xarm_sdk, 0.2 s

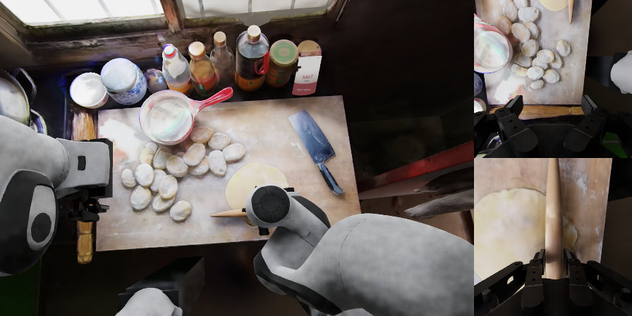R 259 -64 47, -1 -2 -100, -100 -1 1, 26. L 327 272 320, -1 -2 -100, -100 -2 1, 85. Camera 232 5 908, 22 -1 -98, -7 -100 0
right.set_servo_cartesian([259.5, -63.8, 47.2, 179.7, -1.1, -89.4])
right.set_gripper_position(261)
left.set_servo_cartesian([326.6, 272.0, 319.7, 179.3, -1.4, -88.7])
left.set_gripper_position(849)

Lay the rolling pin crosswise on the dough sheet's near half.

right.set_servo_cartesian([261.8, -58.2, 46.4, 179.7, -1.1, -89.5])
right.set_gripper_position(442)
